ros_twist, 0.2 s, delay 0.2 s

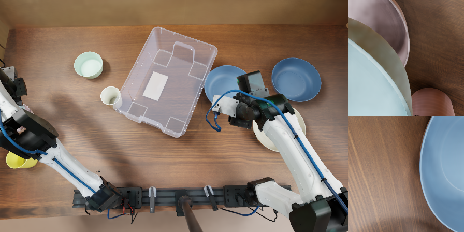R 274 -181 156, 29 7 -95, 93 -26 26, 40. L 329 569 148, -10 16 -98, 39 -90 -19, 3. Camera 28 29 898, 30 0 -95, -2 -100 0

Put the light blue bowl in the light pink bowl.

right_twist: {linear: {x: 0.000, y: -0.002, z: -0.007}, angular: {x: -0.16, y: -0.01, z: 0.08}}
right_gripper: {position: 0.040}
left_twist: {linear: {x: 0.002, y: 0.007, z: -0.036}, angular: {x: 0.00, y: 0.00, z: 0.00}}
left_gripper: {position: 0.000}
